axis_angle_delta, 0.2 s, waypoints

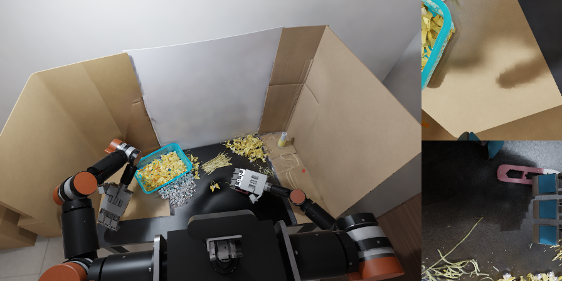R 403 -186 30, 20 -23 -95, -88 -47 -8, 54, tips -99 -58 140, -109 -126 141, -84 -144 139, -57 -160 136. L 397 482 142, 59 0 -81, -81 1 -59, 145, tips -104 35 147, -157 205 127, -127 221 126, -94 234 127. Camera -110 30 1285, 57 -4 -82, -10 -99 -2

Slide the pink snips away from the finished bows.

right position: 1.5 -0.1 0.6; rotation: 0.66 0.59 -0.46 7.7; gripper: 5.7; thumb: -0.1 0.0 0.0; index: 0.0 0.1 0.0; middle: 0.0 0.0 0.0; ring: 0.0 0.1 0.0
left thumb: 0.0 0.0 0.0
